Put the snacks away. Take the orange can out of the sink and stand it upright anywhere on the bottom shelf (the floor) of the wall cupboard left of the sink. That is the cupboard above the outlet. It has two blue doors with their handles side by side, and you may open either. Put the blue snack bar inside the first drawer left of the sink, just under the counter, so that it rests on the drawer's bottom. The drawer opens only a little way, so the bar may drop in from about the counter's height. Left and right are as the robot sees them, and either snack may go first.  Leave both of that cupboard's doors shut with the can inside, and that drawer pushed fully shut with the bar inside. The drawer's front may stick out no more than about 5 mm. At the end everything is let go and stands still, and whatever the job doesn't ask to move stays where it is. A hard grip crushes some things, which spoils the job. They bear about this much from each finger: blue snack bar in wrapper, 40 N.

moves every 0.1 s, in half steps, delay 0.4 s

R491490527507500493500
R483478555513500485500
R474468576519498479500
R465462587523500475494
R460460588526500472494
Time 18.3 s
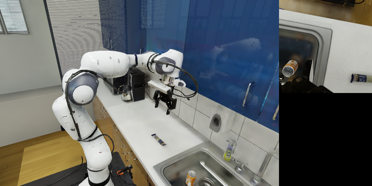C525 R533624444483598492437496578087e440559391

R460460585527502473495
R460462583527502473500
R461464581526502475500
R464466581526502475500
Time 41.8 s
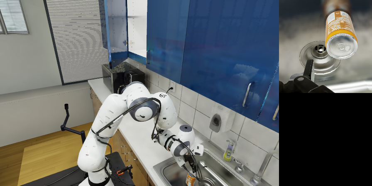C525 R586724433523597508469500595084e500579398

R493498499
R490500499
R492500500
R494500500
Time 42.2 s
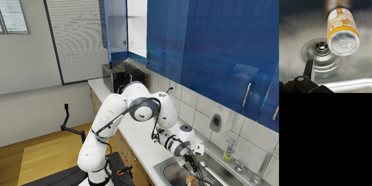C525 R587723432524597508469500595084e500579398

hold
hold
hold
hold
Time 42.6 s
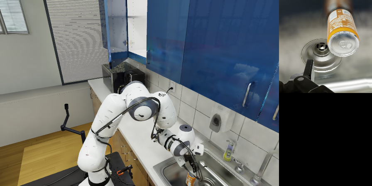C525 R586723432524597508469500595084e499578398

R506530505
R512558511
R519586515
R528606520
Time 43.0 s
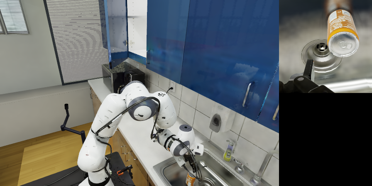C525 R586723432524597508470500595084e499578398

R536616522
R543618521
R545616519
R543602518
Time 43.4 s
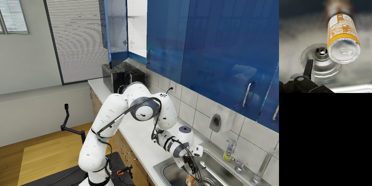C525 R585727432523597507469501595084e502581400

R540590515
R533568514
R530552511
R523536510
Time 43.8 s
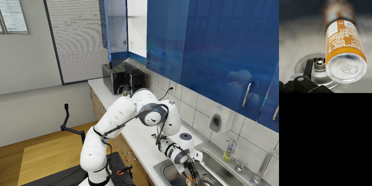C525 R588741434522597507468500595084e510590404

R519526509
R517520508503504497460
R515518508503504497460
R513520506501502499460
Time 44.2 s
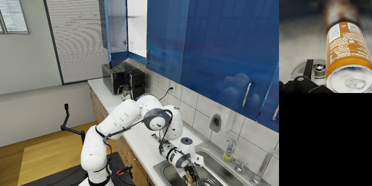C525 R590749435522597507468500595084e514597406

R510520507501502499460
R507516504501500499460
R503510503500500500460
R500510503500500500460
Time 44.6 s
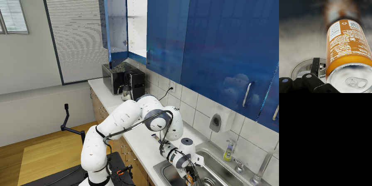C525 R592750435523597508469500595067e515598406

R499510501500500500460
R499510501
R497510500
R497510500
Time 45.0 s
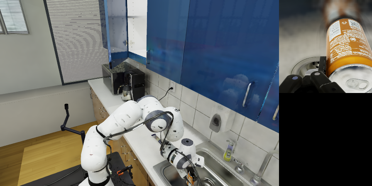C525 R593750435524597508470500595058e516599406

R497510500
R496510502
R496510502
R496510502
R496510502
R493466502
R489420503
R483376506
R475336507
R470354497
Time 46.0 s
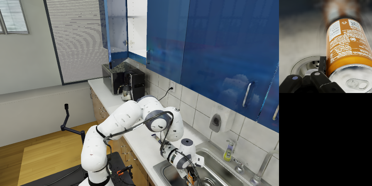C525 R593750436525597508470500595058e516599407

R459346492
R451342488
R447330493497498506490
R454364488496496504490
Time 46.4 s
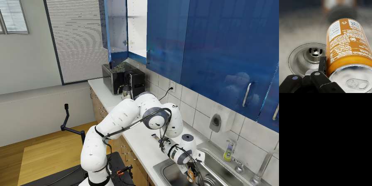C525 R594740438526596509470499595058e512593405

R451358485494496503490
R455398484494496503490
R459428482496496504490
R465454482497494503490
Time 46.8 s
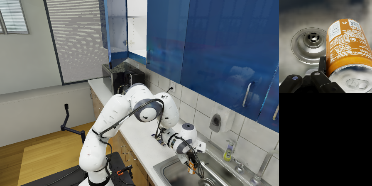C525 R593722440525596509471498596058e502581402

R471470482497494503490
R475476483497494503490
R478476485
R481474488
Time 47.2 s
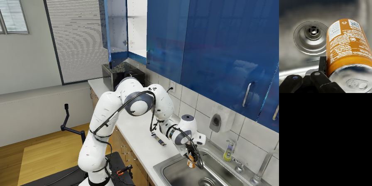C525 R590710440525596509472499596058e494574400

R487476491
R493482496
R497492497
hold
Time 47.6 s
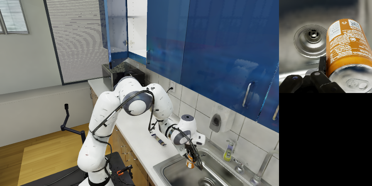C525 R588709439523597509470498595058e492573400

R504506501
R504506501
R506506503
R506506503
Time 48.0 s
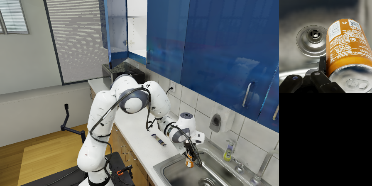C525 R587706438523597508469500595058e489570399

R506506503
R506506503
R506506503
R506504503
R509502502
R509500502
R509500502
R504500501
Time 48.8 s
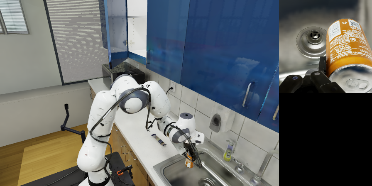C525 R586706438523597508469500595058e489570399

hold
hold
hold
R480498522
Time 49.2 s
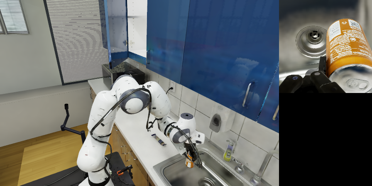C525 R587707438523597508469499595058e489571399

R458498543
R441498562
R424496572
R416492569
R415486561
R416482556496504496490
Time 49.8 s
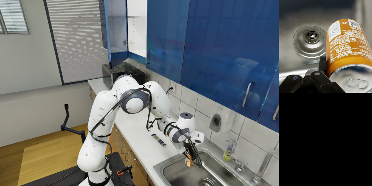C525 R585707441523597509468499595058e489571400

R418482552496504496490
R418482552496504496490
R418482552
R419484553
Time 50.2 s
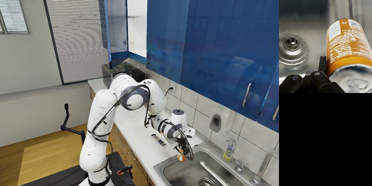C525 R575708454522597510468497595058e487570405

R420484552
R420486552
R420486552
R420486549
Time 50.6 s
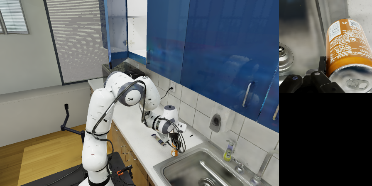C525 R565708465522597509468498595058e482568409

R422486548
R422486548
R423486546496504496490
R423486546496504496490
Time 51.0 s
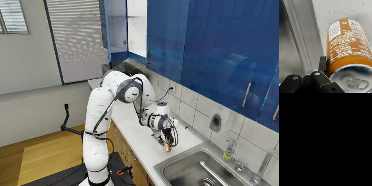C525 R555707476522597510468498595058e479567412

R423486546494504497490
R424486545494504497490
R426484549494502497490
R429484552496502496490
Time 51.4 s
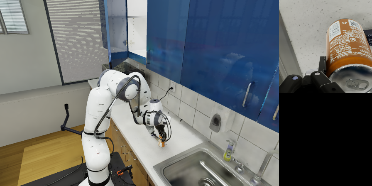C525 R545707486522597510468497595058e476567415

R432484554496504496490
R432486554494504495490
R433488556493504496490
R435490557494504497490
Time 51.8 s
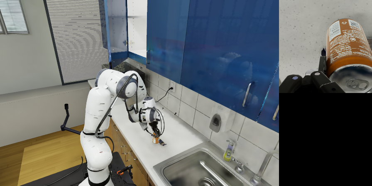C525 R533707496522597511468497595058e473567418

R436492561496502496490
R438496562496502496490
R438500562496504496490
R437502564494504497490
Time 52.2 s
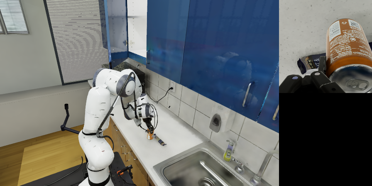C525 R523706505522597510468497595058e470567421

R437502567494504497490
R438502565496502496490
R438502568496502496490
R439502567496504496490
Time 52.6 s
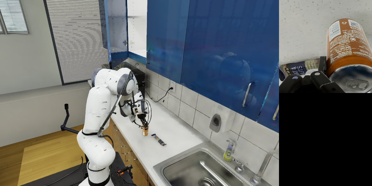C525 R513704515522597510468497595058e468567424

R439502567496504496490
R440500569496504496490
R440500569496504496490
R440500569496504496490
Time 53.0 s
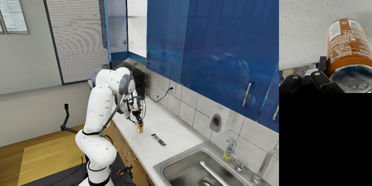C525 R501704527522597510468497595058e468570430

R440504569497502494490
R440506569497502494490
R442508569497504494490
R445520569496504496490
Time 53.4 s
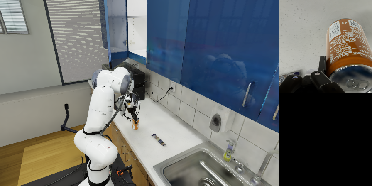C525 R491704537522597510468498595058e467573435

R448532569497504494490
R452540567497504494490
R463550556497504494490
R477556544497504494490
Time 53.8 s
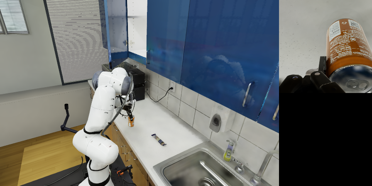C525 R481704547522597510468498595058e465577442

R493552526497504494490
R504546514498504493490
R509532508498504493490
R509518505500502494490
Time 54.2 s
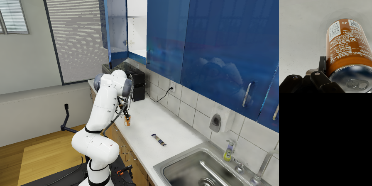C525 R473709555521597509468498595058e465582449

R506506505501502493490
R504502504501502493490
R503502503501502493527
R503502503500502494527
